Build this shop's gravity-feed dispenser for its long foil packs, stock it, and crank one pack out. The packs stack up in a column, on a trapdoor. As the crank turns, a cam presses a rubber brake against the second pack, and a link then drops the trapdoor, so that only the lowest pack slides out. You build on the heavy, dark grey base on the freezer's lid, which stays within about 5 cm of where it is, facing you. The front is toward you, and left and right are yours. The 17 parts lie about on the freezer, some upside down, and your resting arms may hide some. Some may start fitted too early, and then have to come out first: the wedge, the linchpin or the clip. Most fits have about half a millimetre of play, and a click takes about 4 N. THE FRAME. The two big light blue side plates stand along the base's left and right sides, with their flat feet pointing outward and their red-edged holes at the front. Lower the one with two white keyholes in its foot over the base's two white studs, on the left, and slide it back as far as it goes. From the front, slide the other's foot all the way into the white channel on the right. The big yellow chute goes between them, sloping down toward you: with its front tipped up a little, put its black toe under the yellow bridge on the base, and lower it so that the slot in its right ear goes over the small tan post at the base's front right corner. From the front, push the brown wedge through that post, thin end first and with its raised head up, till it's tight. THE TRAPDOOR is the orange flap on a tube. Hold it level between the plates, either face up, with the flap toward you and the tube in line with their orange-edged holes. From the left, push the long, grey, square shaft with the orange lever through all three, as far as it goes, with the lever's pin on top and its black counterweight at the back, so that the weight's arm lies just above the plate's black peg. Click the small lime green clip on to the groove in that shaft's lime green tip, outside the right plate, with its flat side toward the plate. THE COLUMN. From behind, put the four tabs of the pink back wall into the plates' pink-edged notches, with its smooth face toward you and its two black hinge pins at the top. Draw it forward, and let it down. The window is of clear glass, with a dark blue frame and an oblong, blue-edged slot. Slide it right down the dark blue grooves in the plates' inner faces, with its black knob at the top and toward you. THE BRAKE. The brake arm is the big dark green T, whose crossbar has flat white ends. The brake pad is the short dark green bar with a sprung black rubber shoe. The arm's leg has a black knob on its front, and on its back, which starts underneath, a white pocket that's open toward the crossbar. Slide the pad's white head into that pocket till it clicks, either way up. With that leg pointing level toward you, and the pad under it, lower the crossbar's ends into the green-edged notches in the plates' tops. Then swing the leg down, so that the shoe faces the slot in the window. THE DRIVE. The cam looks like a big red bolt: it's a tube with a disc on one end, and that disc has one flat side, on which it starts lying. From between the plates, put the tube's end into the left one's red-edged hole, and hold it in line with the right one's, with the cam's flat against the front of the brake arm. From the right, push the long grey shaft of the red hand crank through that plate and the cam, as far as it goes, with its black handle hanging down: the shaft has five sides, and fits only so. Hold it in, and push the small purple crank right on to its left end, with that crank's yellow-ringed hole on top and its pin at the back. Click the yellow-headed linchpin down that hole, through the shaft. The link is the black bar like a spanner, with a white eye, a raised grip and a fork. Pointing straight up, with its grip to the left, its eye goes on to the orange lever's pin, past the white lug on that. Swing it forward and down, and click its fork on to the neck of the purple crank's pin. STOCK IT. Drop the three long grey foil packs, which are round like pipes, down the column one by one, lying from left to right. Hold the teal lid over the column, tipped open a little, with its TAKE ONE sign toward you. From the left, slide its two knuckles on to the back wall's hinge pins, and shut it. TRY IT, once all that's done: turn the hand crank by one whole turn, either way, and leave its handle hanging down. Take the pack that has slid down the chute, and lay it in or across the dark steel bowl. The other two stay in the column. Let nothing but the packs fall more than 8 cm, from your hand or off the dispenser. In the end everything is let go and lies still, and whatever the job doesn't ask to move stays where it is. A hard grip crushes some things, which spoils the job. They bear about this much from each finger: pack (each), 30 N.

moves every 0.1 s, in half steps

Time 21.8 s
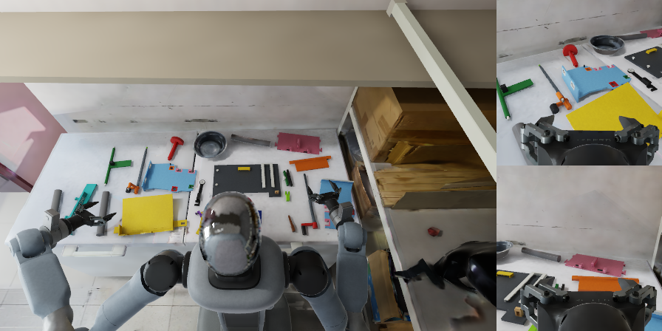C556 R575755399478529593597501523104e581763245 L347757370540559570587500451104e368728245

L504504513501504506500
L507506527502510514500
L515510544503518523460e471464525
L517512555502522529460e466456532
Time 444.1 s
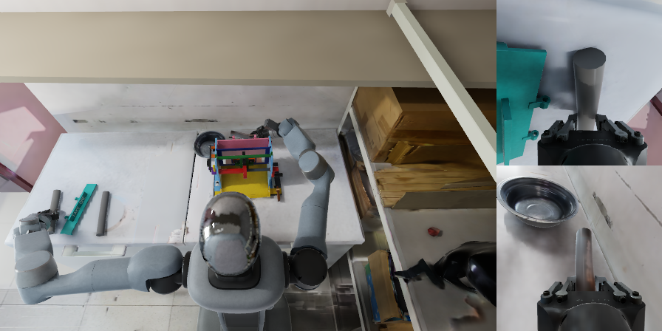C556 R499784490437567540525469592031e562702377 L258791383460566563409467476029e349696284

L500480500
L498468500
L498460502
L500462502
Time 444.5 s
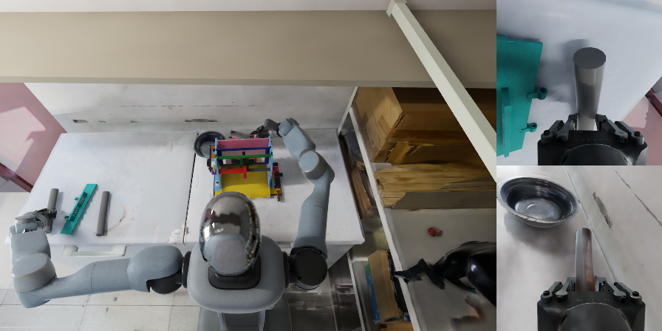C556 R499784490437567540525469592031e562702377 L258785382460567563409467476029e350695282

L501476504
L501488504
L502496502
L500494502
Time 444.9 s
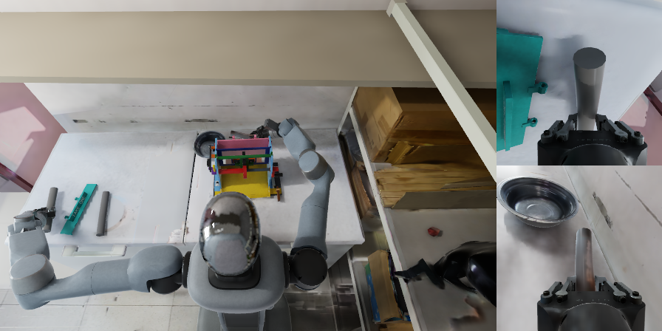C556 R499784490437567540525469592031e562702377 L258784383460567563408467476029e350695281

L498494502
L498494502
hold
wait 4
R501478496 L517482508500504500500
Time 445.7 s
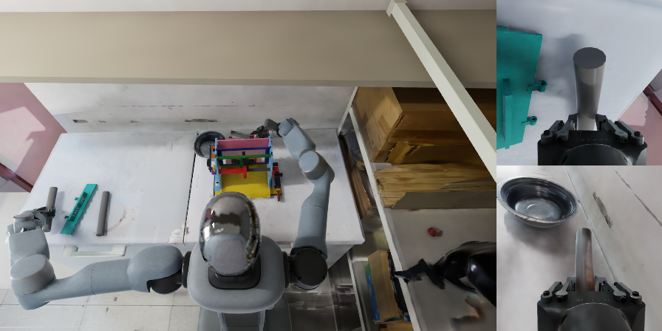C556 R499784490437567540525469592031e562702377 L258783383460566563409467476029e350695281

R503454490498496500500 L534464516500510498500
R500422484496492501500 L558444532504516497500
R497406477494492501500 L574436538504520497500
R492398471496492501500 L584434541502520496500
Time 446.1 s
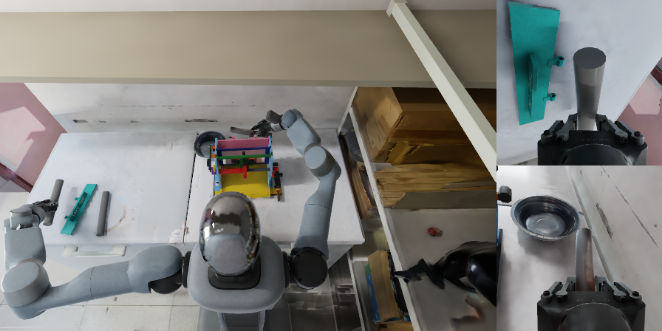C556 R499768486435568534521473594031e566691375 L270771388469566568406469487029e352691274

R488400464496490501500 L586436541502520496500
R487406458494490503500 L591440542502522496500e510466485
R485406458494490503500 L592442540501520496500e509464489
R489420462496492501500 L581458530498518498500
